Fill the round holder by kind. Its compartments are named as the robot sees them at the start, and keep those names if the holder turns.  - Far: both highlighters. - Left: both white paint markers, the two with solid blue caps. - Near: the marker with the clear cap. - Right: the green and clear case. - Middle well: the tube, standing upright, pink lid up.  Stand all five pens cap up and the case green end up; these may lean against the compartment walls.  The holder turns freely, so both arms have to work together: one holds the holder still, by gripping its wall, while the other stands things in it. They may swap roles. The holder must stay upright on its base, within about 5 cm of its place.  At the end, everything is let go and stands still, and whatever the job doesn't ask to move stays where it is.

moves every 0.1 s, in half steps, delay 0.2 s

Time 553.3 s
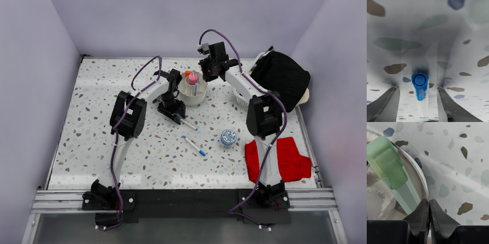C562 R529713428467573559588501548003 L503736379520597483558502582033

L498502496499500502478
L496502495498500503488
L496502495498500503488
L495502497498500503488
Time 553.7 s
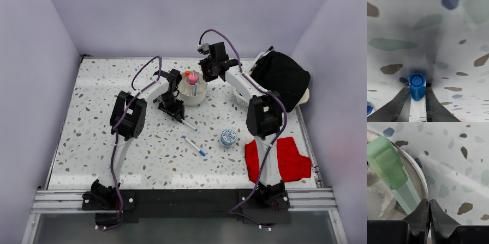C562 R529713428467573559588501548003 L503736380521596484558501582012

L497484500502500501490
L499468502506500499490
L501444506512502494490
L500422510517504490490
L501394513528512481490
L504366515538522473490
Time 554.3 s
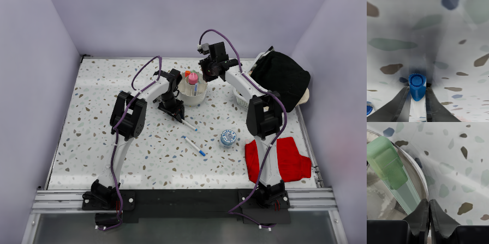C562 R529713428467573559588501548003 L503736380521597484558501582012

L512352528557550457490
L521350544572572445490
L525364552584590442490
L525374552593600443490
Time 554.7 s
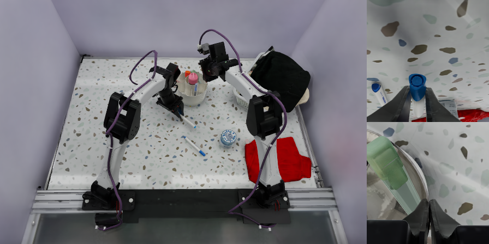C562 R529713428467573559588501548003 L502724381527596494566486574012

L526378550600602450490
L528372551606600452490
L529364552613598457490
L529360552619594459490
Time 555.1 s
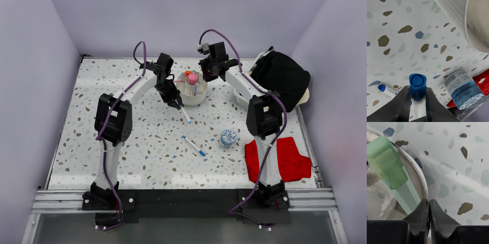C562 R529713428467573559588501548003 L503714388547588509582453532012

L528360551624592462490
L527358548627590464490
L530354548631586467490
L532350544634584469490
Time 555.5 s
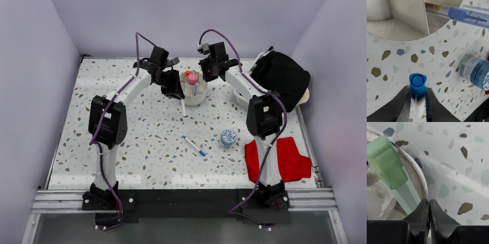C562 R529713428467573559588501548003 L505704394565573521576440475012

L539346535635582470490
L547342528637580471490
L546350518632572472490
L546358510623564474490
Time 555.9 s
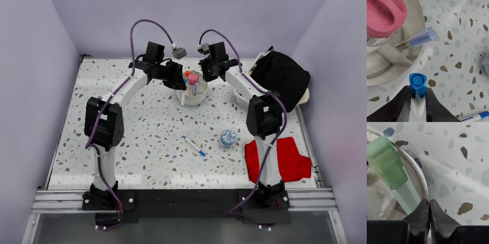C562 R529713428467573559588501548003 L508694401579555527553459426012

L539392503598550478490
L530420502575538479490
L519442497551526482490
L513454495535518485490
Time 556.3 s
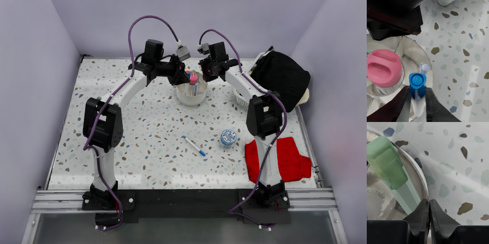C562 R529713428467573559588501548003 L512688405589539526531492405012

L510452492524512487490
L508450489518510488490
L508450489515510489490
L508448489515510489490
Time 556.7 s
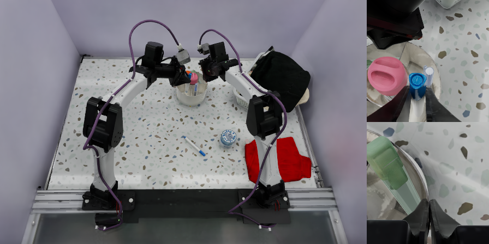C562 R529713428467573559588501548003 L513689405590536525527500404012

L508446489515510489490
L508446489515510489490
L508446489515510489490
L510448490515508489490
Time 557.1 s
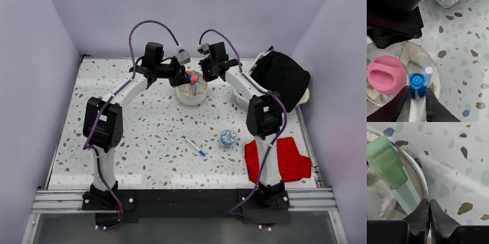C562 R529713428467573559588501548003 L513689405590536525527499404012

L507452490514506490490
L505460493512504494490
L501472498508502496490
L500492500
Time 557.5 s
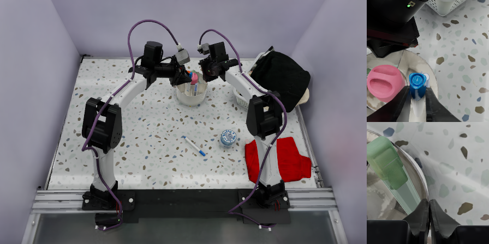C562 R529713428467573559588501548003 L514685404592531523524503403012

L499508502
L499512502
L499512502
L499512502
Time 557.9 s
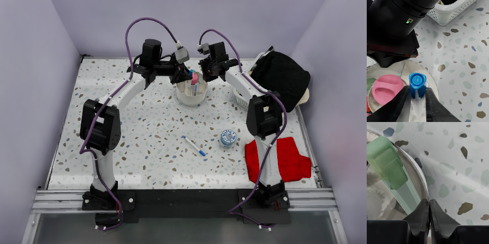C562 R529713428467573559588501548003 L514681404593528523523506403012

L499512502
L499512502
L499510502
L499510502
L499510502
L494530505
L490552510
L489570512500500503490
L492576519506500502490
L492580521510500500490
L493578520513500499490
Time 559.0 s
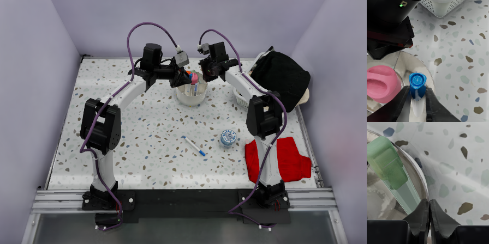C562 R529713428467573559588501548003 L514688403593530522522503403012

L502570514511500498490
L510558510511500498490
L514538505509500497490
L513524502508500499490
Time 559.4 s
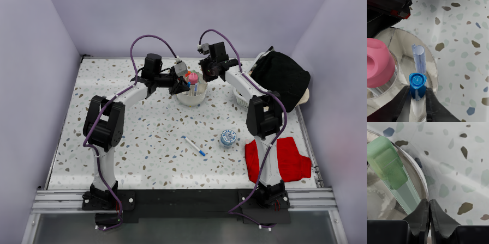C562 R529713428467573559588501548003 L513701403592531523523503403012

L511514498506498499490
L513510495
L513510492
L512504494502500501490
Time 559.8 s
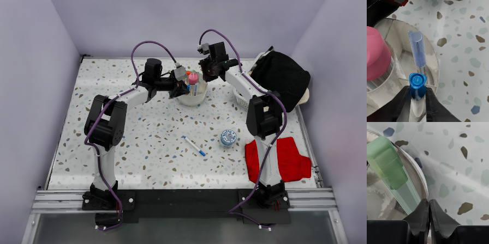C562 R529713428467573559588501548003 L513705403592530524523505403012

L509496501
L505494503
L505494503
L505494503
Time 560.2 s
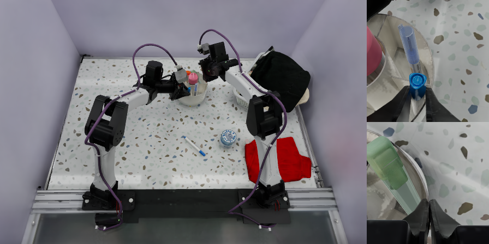C562 R529713428467573559588501548003 L513707402592531523523505403012

L505494503
L505494503
L505494503
L505494503
L505494503
L504494505
L504494505
L502494504
L500496503
hold
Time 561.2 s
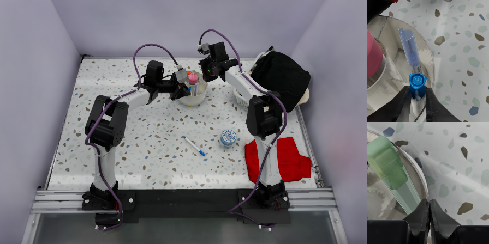C562 R530713428467573559588501548003 L514707402592531524523506403012

hold
hold
L498502499498502499518
L498502499498502499518
L498502499498502499516
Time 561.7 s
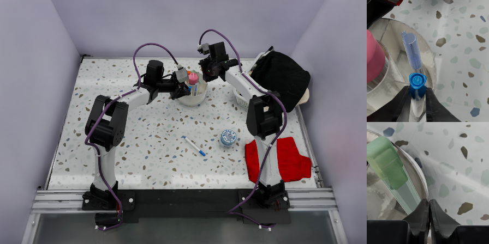C562 R530713428467573559588501548003 L514706402592531524523506403013

L500504497
L500504497
L500504497
L500504497
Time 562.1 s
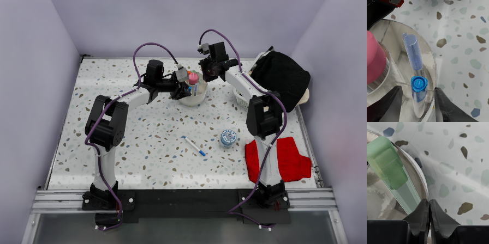C562 R530713428467573559588501548003 L514706402592531524523506403029

L496484499504500498500
L492462501508498496500
L483446500512496496500
L478428497515496496500
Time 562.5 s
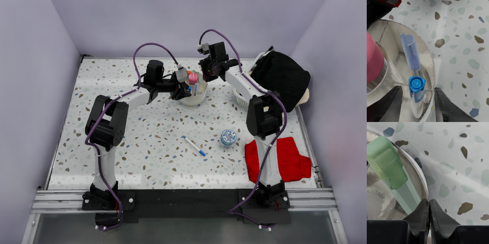C562 R530713428467573559588501548003 L514706402592530523523506403029

L477420481516496499500
L475424463512496501500
L480462435504502515500
L485506414495506528500
L493544388490512549500
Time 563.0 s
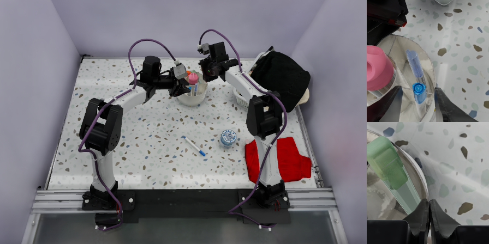C562 R530713428467573559588501548003 L512696400593528525523511403029

L501572359490520564500
L508598335491534579500
L504612327495544587500
L500608332505556591506
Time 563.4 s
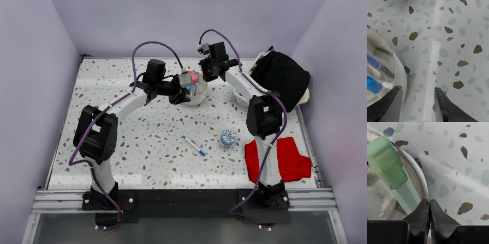C562 R530713428467573559588501548003 L514699386588545517513511401029

L499588344516566589506
L503568366530574587505
L502566382539578588500
L501562401544576584500
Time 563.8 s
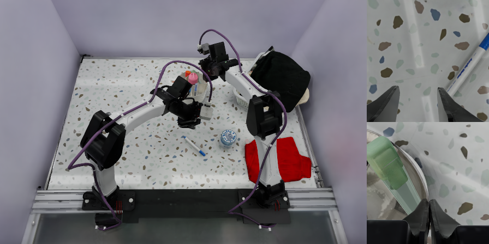C562 R530713428467573559588501548003 L521711359567574494479511403034

L499554421547572576500
L497548449538556561500
L497544469528540547500
L492538490515520530500
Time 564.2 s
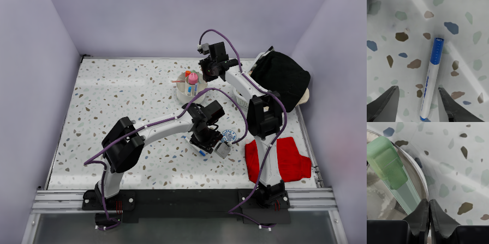C562 R530713428467573559588501548003 L528719341534593489439513422034

L492532497505508518500
L482522502502502511500
L479512502501500508500
L479506502501500508500
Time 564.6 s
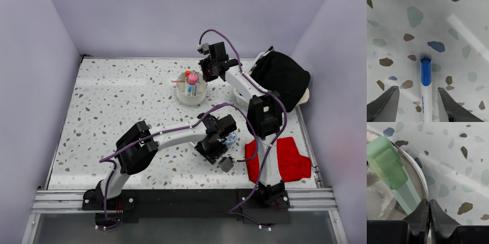C562 R530713428467573559588501548003 L530726337521597491428509431034

L480506501501500508500
L480506501503500507500
L480506501501500506500
L480506501503500507500
L480506501501500508500
L480506501500500507500
L480506501501500506500
L483504500
L489500502
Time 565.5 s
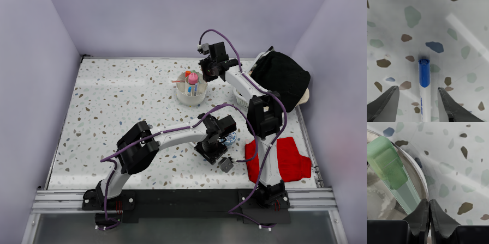C562 R530713428467573559588501548003 L530726337520598491428508431034

L499492504
L502490504
L505490503
L506490502
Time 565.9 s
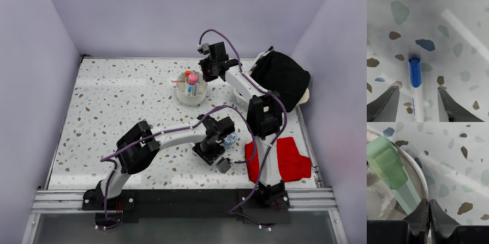C562 R530713428467573559588501548003 L527728337517598491428506431034

L504490501
L504490501
L504492501
L504494501
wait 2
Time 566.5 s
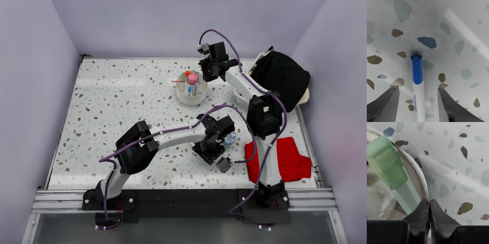C562 R530713428467573559588501548003 L528727337518598492428507431034

hold
L501514506499500504500
L500528510498498506500
L504540508496498509500
L504556505495500511500
L502562501492500514500
L497560498492500514500
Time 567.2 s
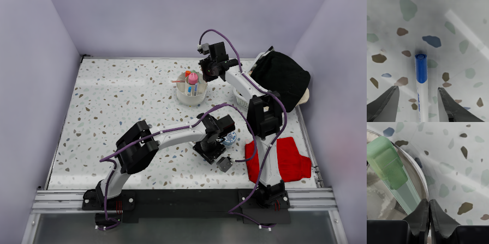C562 R530713428467573559588501548003 L528727338518598492428508431034

L497550498495500511500
L491544496495500511500
L489540495495500511500
L486540492495500511500
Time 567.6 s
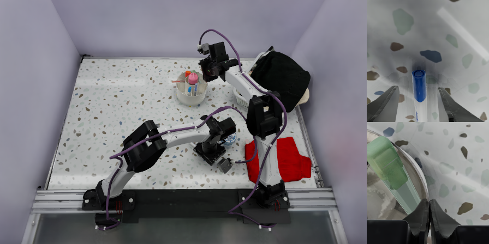C562 R530713428467573559588501548003 L528733338514599490428503430034

L489534495496500509465
L493526495497500508465
L492526497497500508478
L492526497497500508489
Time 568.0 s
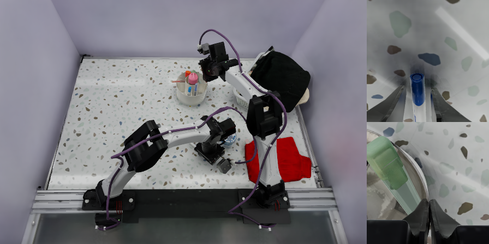C562 R530713428467573559588501548003 L528734338513599489428502430017

L497510498499500502489
L500494500501500498489
L500474503503498492490
L503454507504496488490
L500430514505486479490
L493420517502478472490
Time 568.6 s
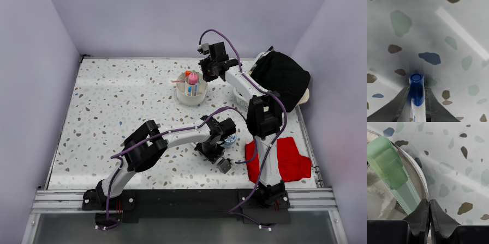C562 R530713428467573559588501548003 L528733338514599490428503430012

L490424532489454460490
L495432545477434450490
L498436567464418436490
L498436577455410428490
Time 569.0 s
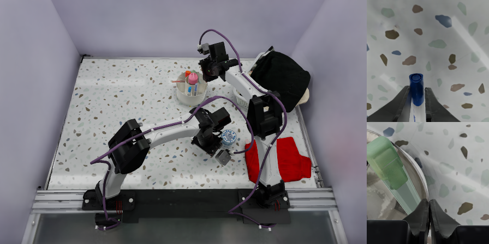C562 R530713428467573559588501548003 L526719342528596495438514423012

L497430585451414420490
L500418590453418414490
L500406598455430408490
L501398600459440405490
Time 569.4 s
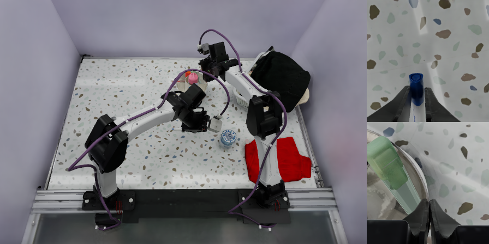C562 R530713428467573559588501548003 L519710357557582501484512402012

L496404607463456403490
L488410611467466404490
L479400610481482409490
L474390611495494413490
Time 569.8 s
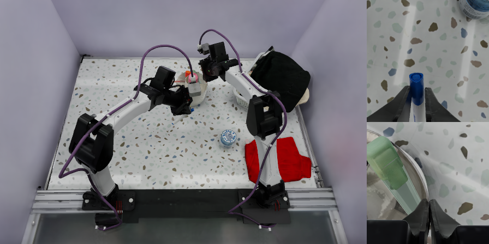C562 R530713428467573559588501548003 L513698375582555515522493403012

L473394605510506422490
L471402597521512432490
L479410593531512441490
L484408589541510448490
